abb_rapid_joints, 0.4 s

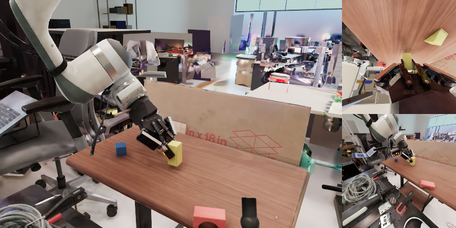R joints 45 36 -28 -115 -38 128 133, 560 32 48, 8 -71 -70, 99 11 0, 29. Camera 91 -318 369, 75 57 -34, 61 -80 0
MoveAbsJ [45.1,36.2,-27.9,-115.3,-38.0,128.4,133.3], vmax, fine, tool0;
g_MoveTo 29.3;

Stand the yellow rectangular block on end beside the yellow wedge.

MoveAbsJ [44.2,38.1,-27.2,-114.2,-37.6,129.2,133.5], vmax, fine, tool0;
g_MoveTo 0.2;
